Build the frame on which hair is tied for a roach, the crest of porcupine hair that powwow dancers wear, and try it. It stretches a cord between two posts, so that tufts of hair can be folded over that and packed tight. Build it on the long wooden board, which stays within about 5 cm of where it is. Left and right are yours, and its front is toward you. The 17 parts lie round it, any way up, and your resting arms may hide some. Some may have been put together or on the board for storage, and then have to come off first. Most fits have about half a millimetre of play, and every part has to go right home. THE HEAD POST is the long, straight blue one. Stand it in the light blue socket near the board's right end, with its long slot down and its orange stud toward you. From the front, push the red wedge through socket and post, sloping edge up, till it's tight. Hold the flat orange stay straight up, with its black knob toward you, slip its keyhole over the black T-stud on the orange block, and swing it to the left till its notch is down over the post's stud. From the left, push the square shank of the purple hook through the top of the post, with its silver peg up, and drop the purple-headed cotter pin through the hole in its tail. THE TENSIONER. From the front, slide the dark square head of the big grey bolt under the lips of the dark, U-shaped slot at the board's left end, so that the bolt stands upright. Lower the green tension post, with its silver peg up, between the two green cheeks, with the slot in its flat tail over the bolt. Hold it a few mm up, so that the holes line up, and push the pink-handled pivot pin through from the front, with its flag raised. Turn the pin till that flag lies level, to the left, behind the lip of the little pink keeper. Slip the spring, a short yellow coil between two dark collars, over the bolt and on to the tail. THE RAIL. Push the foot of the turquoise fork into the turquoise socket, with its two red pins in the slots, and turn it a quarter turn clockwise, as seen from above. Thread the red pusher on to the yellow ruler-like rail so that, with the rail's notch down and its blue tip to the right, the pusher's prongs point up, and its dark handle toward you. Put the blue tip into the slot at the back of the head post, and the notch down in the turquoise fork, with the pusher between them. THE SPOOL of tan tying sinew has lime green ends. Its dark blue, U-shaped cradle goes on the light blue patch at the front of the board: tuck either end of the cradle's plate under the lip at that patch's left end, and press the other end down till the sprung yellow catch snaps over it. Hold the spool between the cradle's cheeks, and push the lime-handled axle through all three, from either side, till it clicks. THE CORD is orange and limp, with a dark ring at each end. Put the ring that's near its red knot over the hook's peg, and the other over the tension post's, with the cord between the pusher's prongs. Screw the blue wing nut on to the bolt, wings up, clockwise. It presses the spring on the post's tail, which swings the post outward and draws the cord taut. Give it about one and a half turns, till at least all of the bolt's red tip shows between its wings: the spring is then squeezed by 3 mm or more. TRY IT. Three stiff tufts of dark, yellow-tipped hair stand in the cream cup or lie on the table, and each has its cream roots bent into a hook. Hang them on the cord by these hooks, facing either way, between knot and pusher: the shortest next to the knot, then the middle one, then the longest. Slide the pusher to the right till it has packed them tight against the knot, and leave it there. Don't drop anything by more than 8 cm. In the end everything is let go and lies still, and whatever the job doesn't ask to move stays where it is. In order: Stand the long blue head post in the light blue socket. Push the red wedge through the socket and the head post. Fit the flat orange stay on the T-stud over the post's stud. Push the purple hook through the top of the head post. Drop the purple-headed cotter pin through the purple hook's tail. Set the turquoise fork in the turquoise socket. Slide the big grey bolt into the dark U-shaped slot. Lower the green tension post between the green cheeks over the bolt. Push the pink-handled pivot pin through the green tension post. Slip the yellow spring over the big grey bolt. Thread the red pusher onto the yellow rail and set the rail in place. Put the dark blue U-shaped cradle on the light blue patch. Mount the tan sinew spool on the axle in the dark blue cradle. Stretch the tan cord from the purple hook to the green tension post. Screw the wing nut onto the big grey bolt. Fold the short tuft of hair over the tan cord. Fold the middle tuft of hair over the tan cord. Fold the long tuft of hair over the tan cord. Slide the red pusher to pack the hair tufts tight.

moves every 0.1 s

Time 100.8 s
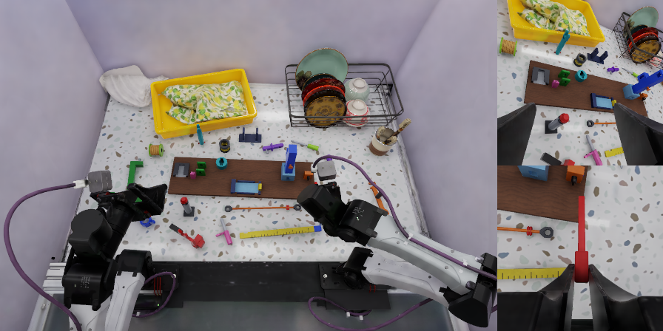C562 R555709333506568573598482509014 L441679333520519596588453491086

R451504521520511519490
R451509518520510519490
R452513516520509520490
R461508513517508519490
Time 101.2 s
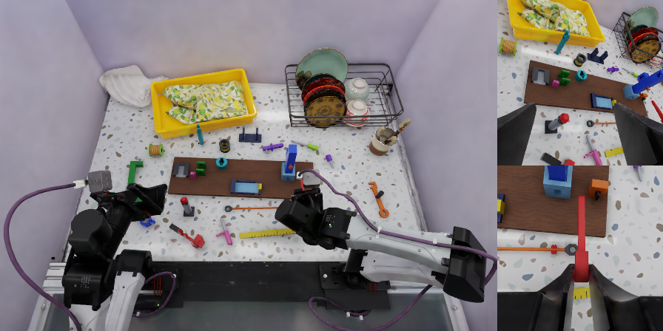C562 R543717336507555583599487501014 L441679333520519596588453491086

R465511510515507518490
R467511509515506518490
R470516507513504516490
R474519505511502513490
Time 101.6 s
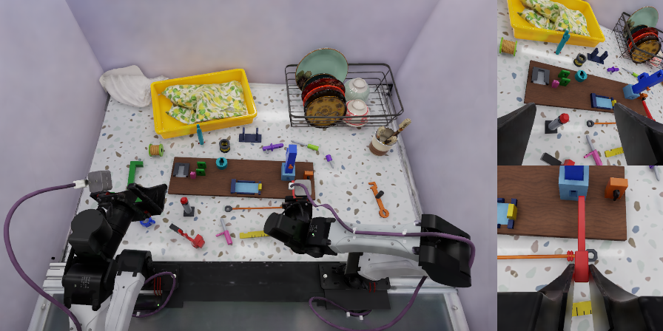C562 R538724337506547588600491498014 L441679333520519596588453491086

R478514510509502513490
R480510513507501512490
R483506513505501511490
R488503512503501509490
